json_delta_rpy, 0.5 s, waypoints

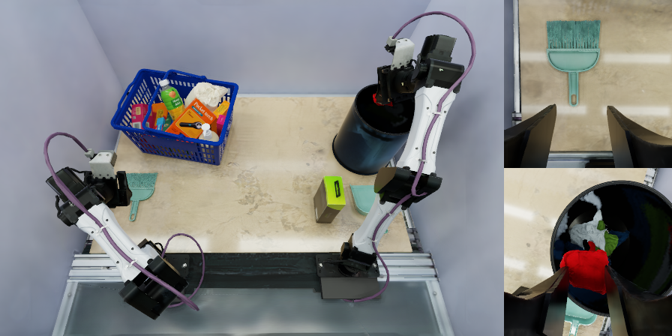R 434 -393 345, 67 14 -73, 28 -96 7, 39. L 187 406 192, 71 1 -71, 1 -100 0, 55. Camera -163 9 978, 48 -1 -88, 0 -100 1

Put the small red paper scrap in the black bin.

{"right": {"position": {"x": 13.0, "y": -52.3, "z": -33.5}, "rotation": {"roll": 0.9, "pitch": 1.3, "yaw": 1.2}, "grip": 0.39}, "left": {"position": {"x": 0.0, "y": 0.1, "z": 0.0}, "rotation": {"roll": 0.0, "pitch": -0.1, "yaw": 0.0}}}
